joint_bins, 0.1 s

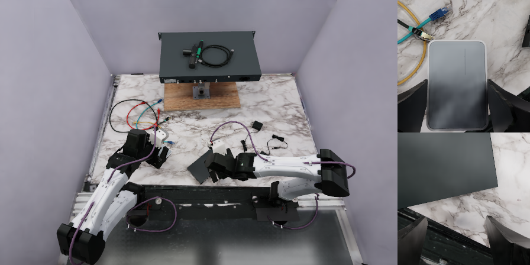R joints 75 74 47 -37 25 41, 117 -57 84, 49 26 -83, 47 -88 0, 72. L joints -18 39 31 -39 15 15, 184 214 109, 54 -43 -72, -62 -78 1, 70. Camera -171 38 933, 49 -1 -87, -1 -100 0

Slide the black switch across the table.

129 127 127 130 127 124 205 128 128 128 128 128 128 163
